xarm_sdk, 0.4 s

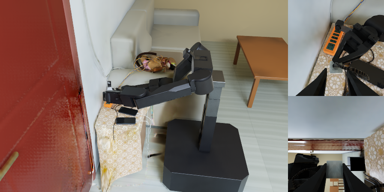R 630 -37 123, 56 83 0, 0 0 -100, 28. L 622 0 172, 21 -76 -62, -97 -26 -1, 35. Camera 162 1500 1239, 11 -82 -56, -99 -14 0
right.set_servo_cartesian([629.6, -37.0, 123.3, -90.1, -0.2, -34.3])
right.set_gripper_position(235)
left.set_servo_cartesian([621.7, 0.2, 171.8, -179.4, -51.8, -75.5])
left.set_gripper_position(293)

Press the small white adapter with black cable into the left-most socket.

right.set_gripper_position(118)
left.set_servo_cartesian([626.8, -9.6, 161.6, -179.6, -51.8, -75.2])
left.set_gripper_position(301)
